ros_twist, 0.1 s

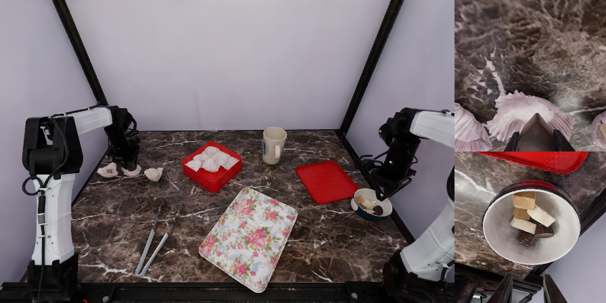R 246 -471 115, -17 -5 -98, 43 -90 -3, 31. L 452 396 43, 2 0 -100, -7 -100 0, 32. Camera -171 -3 652, 76 1 -65, 0 -100 -1

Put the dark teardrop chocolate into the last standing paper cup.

right_twist: {linear: {x: 0.000, y: 0.000, z: 0.000}, angular: {x: 0.00, y: 0.00, z: 0.00}}
right_gripper: {position: 0.031}
left_twist: {linear: {x: 0.002, y: -0.002, z: 0.008}, angular: {x: 0.00, y: 0.00, z: 0.00}}
left_gripper: {position: 0.022}
